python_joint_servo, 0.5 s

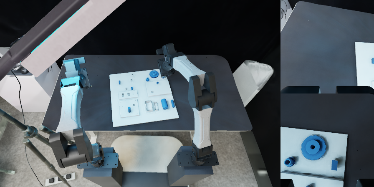R joints 15 123 102 -39 -1 1, 480 -120 83, 49 14 -86, 25 -97 -1, 29. L joints 12 73 65 -36 0 0, 329 317 197, 70 15 -70, 21 -98 0, 0. Camera -194 41 917, 55 -1 -84, -2 -100 0
right.servo_j([0.255, 2.138, 1.773, -0.675, -0.013, 0.010])
right.gripper.move(0.029)
left.servo_j([0.206, 1.274, 1.127, -0.633, 0.001, -0.008])
left.gripper.move(0.000)

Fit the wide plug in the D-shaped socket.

right.servo_j([0.240, 2.160, 1.754, -0.604, 0.024, 0.049])
